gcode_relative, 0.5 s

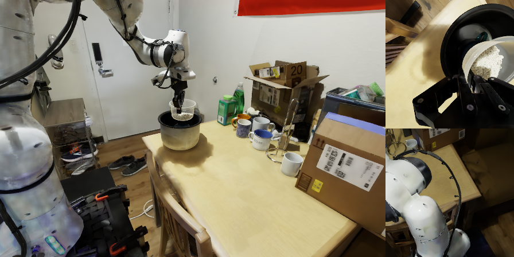R 554 250 221, 4 4 -100, 72 69 6, 12. Camera 123 -473 573, 51 72 -47, 82 -57 3

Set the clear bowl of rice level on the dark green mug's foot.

G91 G1 X-1.1 Y0.6 Z-38.5 A0.0 B0.0 C0.0 S0.1
